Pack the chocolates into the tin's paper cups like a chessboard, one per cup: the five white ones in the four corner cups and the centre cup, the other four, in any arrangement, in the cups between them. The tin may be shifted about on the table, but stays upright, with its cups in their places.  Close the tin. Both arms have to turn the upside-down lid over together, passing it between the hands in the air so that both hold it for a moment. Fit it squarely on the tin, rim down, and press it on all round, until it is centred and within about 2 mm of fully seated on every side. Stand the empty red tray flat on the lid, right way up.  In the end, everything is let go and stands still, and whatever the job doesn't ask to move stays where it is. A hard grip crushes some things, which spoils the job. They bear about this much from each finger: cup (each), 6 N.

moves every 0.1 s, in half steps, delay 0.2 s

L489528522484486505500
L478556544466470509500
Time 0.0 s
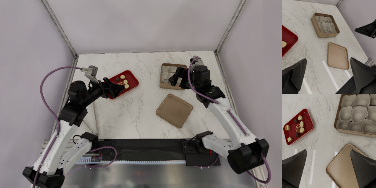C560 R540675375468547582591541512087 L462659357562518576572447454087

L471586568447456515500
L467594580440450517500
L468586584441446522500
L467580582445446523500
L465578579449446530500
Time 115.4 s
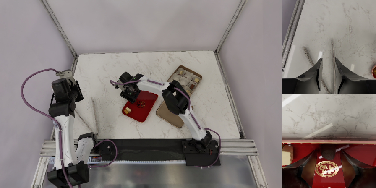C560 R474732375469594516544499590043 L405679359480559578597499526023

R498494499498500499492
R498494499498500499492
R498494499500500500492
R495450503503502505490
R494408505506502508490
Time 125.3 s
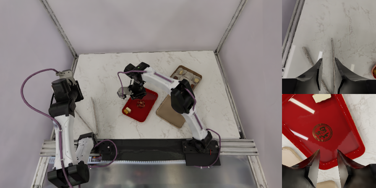C560 R483715367474595484443498582033 L405679359480559578597499526023

R455502449493472502500
R487500469492486500500
R509500478490494497500
R507498483492498498500
R505498485492498500500
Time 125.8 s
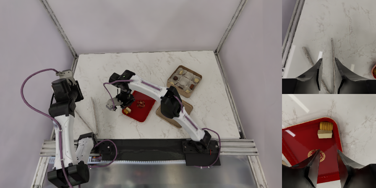C560 R468716357477595479425496566033 L405679359480559578597499526023

R505498485492498500500
R503498489494500500500
R501498490
R502500494
hold
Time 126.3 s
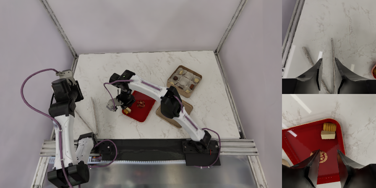C560 R469716356478595476424498565033 L405679359480559578597499526023

hold
hold
hold
hold
R498494501
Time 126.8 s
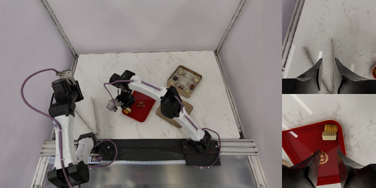C560 R469716355478594475424500565033 L405679359480559578597499526023

R497492503
R497490503
R497490503
R487498509506500508513
R479506513509500513513
R488534507505500506510
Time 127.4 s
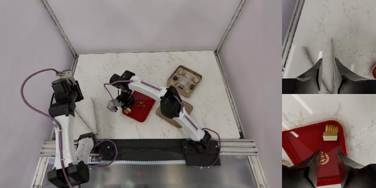C560 R469717355479594474424500565033 L405679359480559578597499526023

R496554501500500500500
R498542501
R499528504
R494512505
R495508503
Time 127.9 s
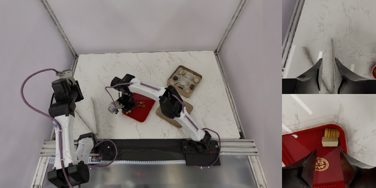C560 R469723355478594475424500565046 L405679359480559578597499526023

R498508501
R499508502
R499508502
R500508500
R500508500
R500508500
R500508500
R500508500
R500508500
R500508500
R500506500
R500504500
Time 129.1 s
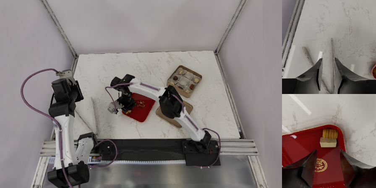C560 R468724355477594475424498565046 L405679359480559578597499526023

hold
hold
hold
R494510505503500503500
R489522507505500506500
R492534506503500503500
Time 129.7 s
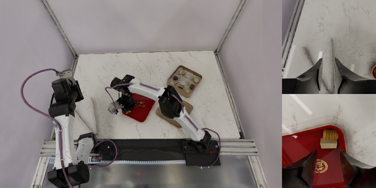C560 R468725355478594475424499565046 L405679359480559578597499526023

R502542501
R507532498499500498500
R512524495
R507510496
R507508496
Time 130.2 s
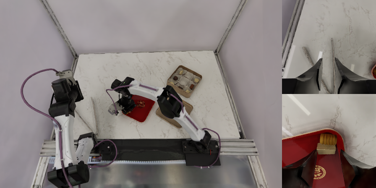C560 R467729355476594476424498565046 L405679359480559578597499526023

R507506496
R507506496
R507506496
R507504496
hold
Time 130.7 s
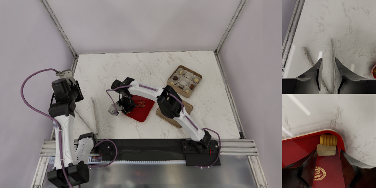C560 R468731355477594475424498565046 L405679359480559578597499526023

R502496501
R499494502
R499492502
R499492502
R498492501
R499492502
R498492501
R499494502
R499494502500500500481
R499494502500500500481
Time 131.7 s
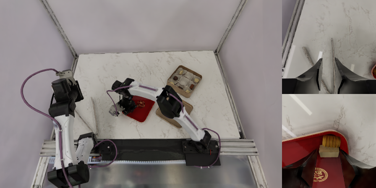C560 R468732355478594475424499565046 L405679359480559578597499526023

R498494501500500500485
R498494501502500501492
R499494502500500500492
R499496502500500500492
R499466502
R499438502502500501490
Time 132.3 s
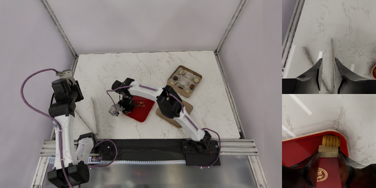C560 R468731355478594475424499565035 L405679359480559578597499526023

R508404500501504498490
R522386496498508493490
R548390521501532496490
R572404545506556502490
R618452567503582497490
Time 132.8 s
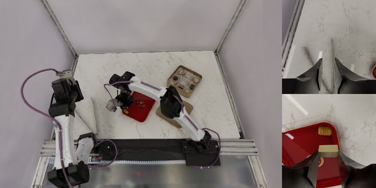C560 R466718357474594477424495565035 L405679359480559578597499526023

R638474588505600497490
R642490597505610497490
R641502599505614497490
R640510595502614499490
R642512591502614499490
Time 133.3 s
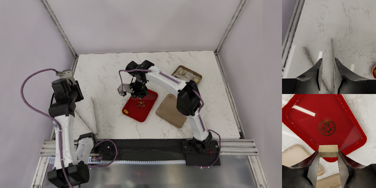C560 R491706368470595492464496593035 L405679359480559578597499526023

R642506589504614501490
R642500589505616504490
R644498590507616504490
R645496588507616504490
R645514588503616503490
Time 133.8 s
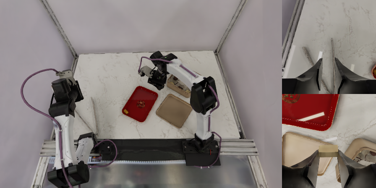C560 R520707384473596512532497595035 L405679359480559578597499526023

R645532586499616502490
R644532590503614505490
R640532595505612506490
R614538585506592506490
R591540572507574504490
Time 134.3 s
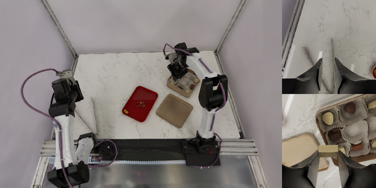C560 R550707399485595526585499552035 L405679359480559578597499526023

R549536546506546502490
R521530534504528501490
R502522528504514499490
R501518525504510499490
R501520525505508497490
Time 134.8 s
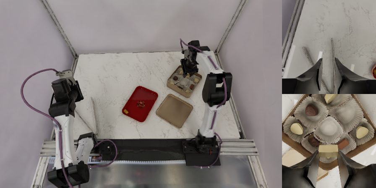C560 R565710406493595531598501519034 L405679359480559578597499526023

R501522523503506497490
R501520519503506497490
R500512513
R498502508
R497496503
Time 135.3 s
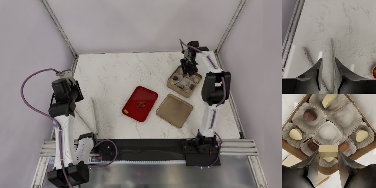C560 R565713409495595532599500515034 L405679359480559578597499526023

R496498499
R497498497
R497498495
R499498496
R499498496
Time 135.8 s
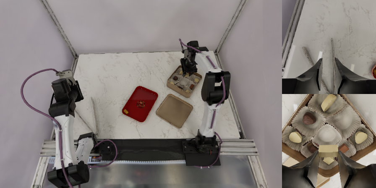C560 R565713410496594533599500514034 L405679359480559578597499526023

R499498496
R499498496
R499498496
R499498496
R496512505504500501490
R493524515510500501490
R495548511508500500490
R496564507
R498556506504500501490
R500550508
R501544504502502501490
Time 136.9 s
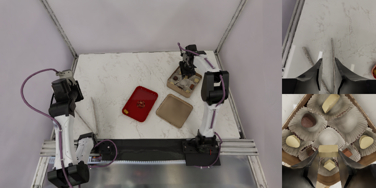C560 R564720409495594534599500515034 L405679359480559578597499526023

R503552497498502499490
R502544494
R503536497
R502528499
R502526499
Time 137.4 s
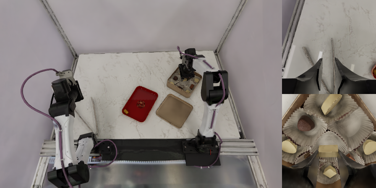C560 R564725410495593535599500515034 L405679359480559578597499526023

R504526495
R502526494494500500490
R502524492
R502516494
R503506497
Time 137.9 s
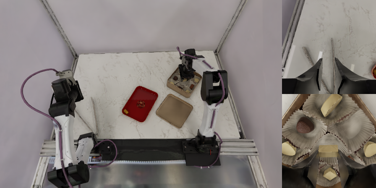C560 R564727410495594535599500515034 L405679359480559578597499526023

hold
R501496502
R501496502
R501496502
R501496502
hold
hold
R499496502
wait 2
R499494502502500501514
R499490502502500499505
R499452502506500500500
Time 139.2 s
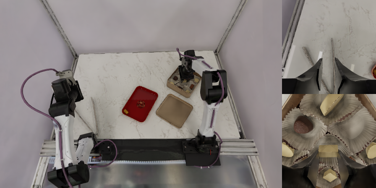C560 R564729409495594533599500515035 L405679359480559578597499526023

R501412502510500501495
R496368486508500500500
R488328471506500500500
R441352453508494500500
R396402435508490500500
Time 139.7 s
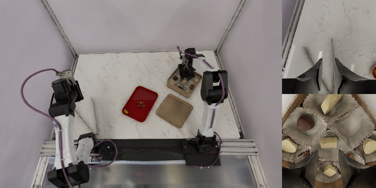C560 R564722409495594534599500515039 L405679359480559578597499526023

R358464411500484500500
R347502399492484500500
R358512404492486500500
R368504412496490499500
R371510415497490497500
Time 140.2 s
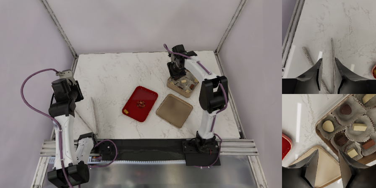C560 R541708398490593536596500527039 L405679359480559578597499526023

R369518416497490495500
R369520416497490495500
R371522417497490495500
R372526419495490494500
R368520424498490493500
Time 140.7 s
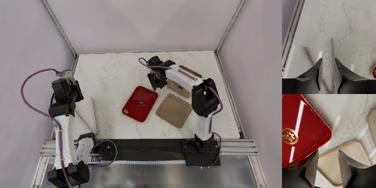C560 R515711383486594531592501540039 L405679359480559578597499526023

R367512428500490494500
R370508425502490494500
R375510424502490494500
R377512425500488494500
R395510441502492494500
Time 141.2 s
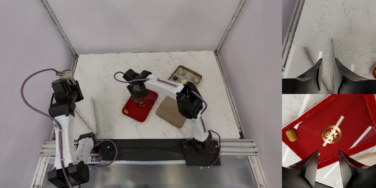C560 R486715367482594528585501553039 L405679359480559578597499526023

R415508455503494497500
R462506474
R492502491502504494500
R510500501502506492500
R511500503502506494500
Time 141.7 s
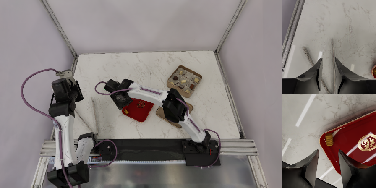C560 R462717355477594526579502561039 L405679359480559578597499526023

R510502503502504494500
R510502503502504494500
R508502502502504494500
R505502504
R504502501
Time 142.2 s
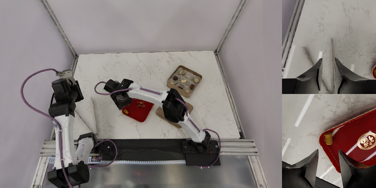C560 R463716355479594527580501560039 L405679359480559578597499526023

hold
hold
hold
hold
R489506501502494507488
R480512502507488512488
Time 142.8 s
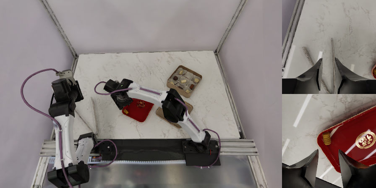C560 R463717356481594527581499559039 L405679359480559578597499526023

R490542497503484505491
R502558488501482498500
R497532491501484502500
R492514493501486504500
R487500496502488507500
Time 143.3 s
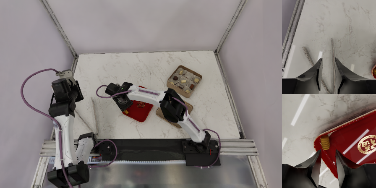C560 R465725355483595527579497561027 L405679359480559578597499526023

R485492495502490507500
R487494494500492506500
R490494493501492504500
R492494493499492504500
R496494493499494504500
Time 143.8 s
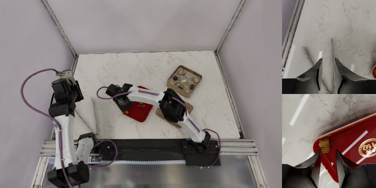C560 R464726355481594527578497563027 L405679359480559578597499526023

R497492495
R499492498
R498486501
R498484501
R498484501
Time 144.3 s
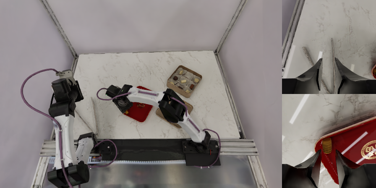C560 R464728354480595525576498565027 L405679359480559578597499526023

R498486501
R499490502
hold
hold
hold
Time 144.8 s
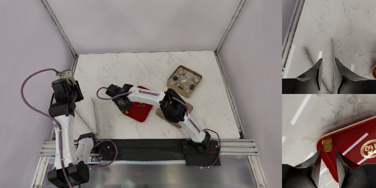C560 R463725354479594526576499566027 L405679359480559578597499526023

R495514503502500501500
R490526505503500503500
R493538504
R499548502500500500500
R504540499
R504528499499500496500
R504522501
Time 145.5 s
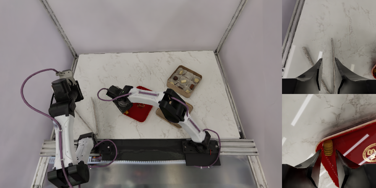C560 R463728354478594526576500565027 L405679359480559578597499526023

R502518501
R502518501
R502518501
R502518501
R502516501
R502516501
R502516501
R502514501
R502510501
R502504501
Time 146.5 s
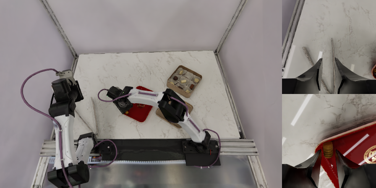C560 R463731354478594526576499565027 L405679359480559578597499526023

hold
hold
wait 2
R502498501500500500482
R502498501500500500482
R502498501500500500488
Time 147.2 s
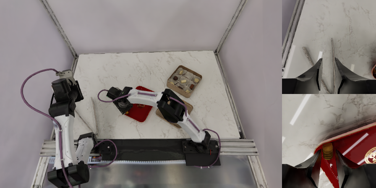C560 R463732354479594526576499565025 L405679359480559578597499526023

R502500501500500500493
R500498500499500502493
R500498500499500502493
R498454501503500505490
R495408503503500509490
R509360505504504507490
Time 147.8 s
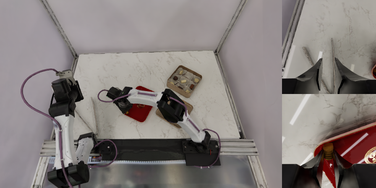C560 R463732354479594526576499566018 L405679359480559578597499526023

R522320509502508507490
R564342538505524510490
R604384569505540512490
R649442587502554507490
R667480603499562502490
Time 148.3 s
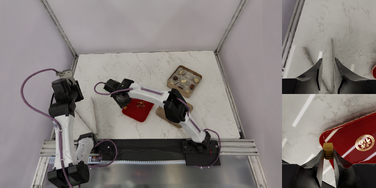C560 R464712356476593528577500564018 L405679359480559578597499526023

R660496601499562502490
R645496592502560507490
R640488589504558507490
R644482590506558508490
R645476592508560509490
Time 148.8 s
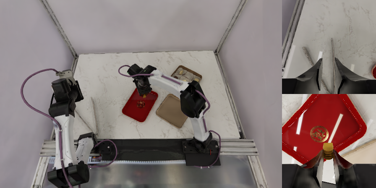C560 R496711374490594532594498535018 L405679359480559578597499526023

R649476589506560506490
R647492587501560502490
R646508584498558501490
R646506584498558501490
R645508586498558501490
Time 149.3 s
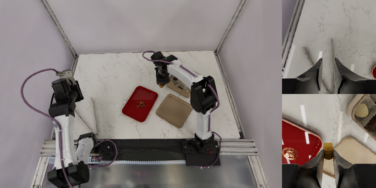C560 R525709392501594534600499500018 L405679359480559578597499526023

R649516581494558498490
R648516576494560498490
R648516576496558499490
R647514574496558501490
R622516566498550501490
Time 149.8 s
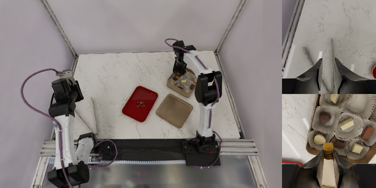C560 R551710408512594532595499469018 L405679359480559578597499526023

R600520557501542502490
R555520525498528501490
R525514506498516501490
R507506498498510501490
R503502497499508502490
